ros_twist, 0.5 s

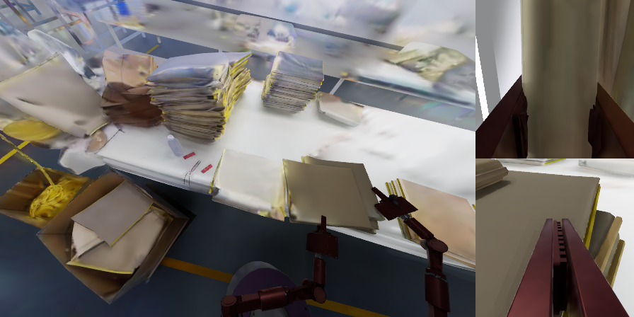R 781 -503 108, 90 33 -27, 35 -94 1, 0. L 574 -126 115, 97 -25 0, 0 0 -100, 21. Base. Camera 456 361 817, 50 -3 -87, 11 -99 9

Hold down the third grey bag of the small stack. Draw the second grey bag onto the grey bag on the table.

right_twist: {linear: {x: 0.000, y: 0.000, z: 0.000}, angular: {x: 0.00, y: 0.00, z: 0.00}}
right_gripper: {position: 0.000}
left_twist: {linear: {x: 0.005, y: 0.228, z: 0.000}, angular: {x: -0.01, y: 0.00, z: 0.00}}
left_gripper: {position: 0.000}
cmd_vel: {linear: {x: 0.000, y: 0.000}, angular: {z: 0.000}}
